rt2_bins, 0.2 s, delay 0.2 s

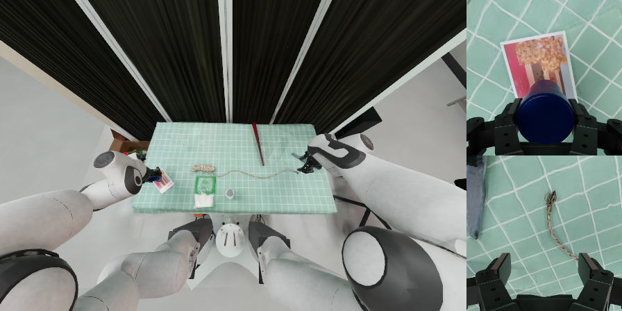R 467 -388 115, 2 26 -97, -95 30 6, 65. L 335 446 90, -1 0 -100, 56 -83 0, 44. Camera 216 -4 860, 35 1 -94, 6 -100 1

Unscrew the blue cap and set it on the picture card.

0 136 113 129 118 128 122 59 128 128 128 128 128 128 242
